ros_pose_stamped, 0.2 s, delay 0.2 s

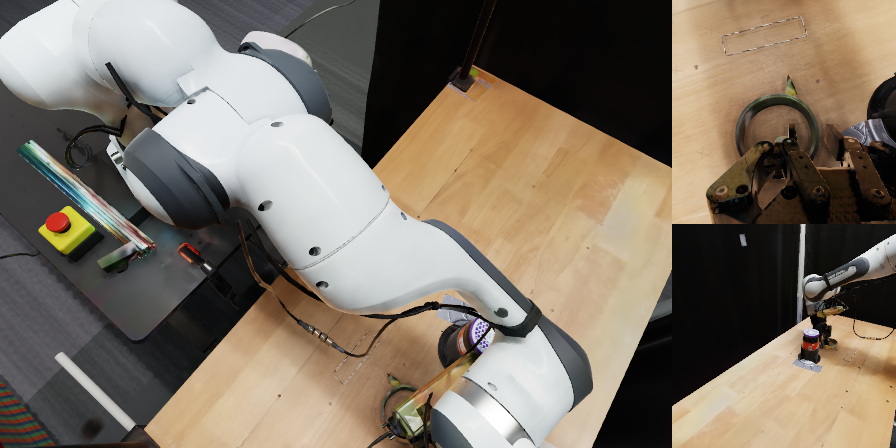R 653 -8 14, -42 11 -90, 26 97 -1, 37. Camera 581 -147 785, -30 33 -90, 74 67 0
pose: {position: {x: 0.6525, y: -0.0077, z: 0.0137}, orientation: {x: -0.128, y: -0.966, z: -0.027, w: 0.223}}
gripper: {position: 0.0365}

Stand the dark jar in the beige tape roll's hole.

pose: {position: {x: 0.6522, y: -0.0068, z: 0.0951}, orientation: {x: -0.097, y: -0.983, z: -0.020, w: 0.153}}
gripper: {position: 0.0356}
